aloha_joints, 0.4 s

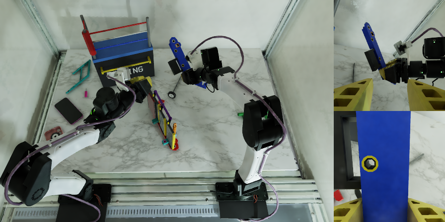R joints 19 106 81 -20 -14 -9, 475 -115 157, 59 43 -68, 55 -84 -6, 38. L joints -31 74 38 36 6 -33, 347 63 283, 78 -62 1, -52 -64 56, 34. Camera -170 -5 946, 50 -1 -87, -1 -100 1
[-0.541, 1.290, 0.668, 0.633, 0.108, -0.584, 0.37, 0.325, 1.857, 1.417, -0.341, -0.243, -0.150, 0.41]

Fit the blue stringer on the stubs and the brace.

[-0.541, 1.290, 0.668, 0.633, 0.108, -0.584, 0.37, 0.427, 1.684, 1.278, -0.088, -0.302, -0.141, 0.00]
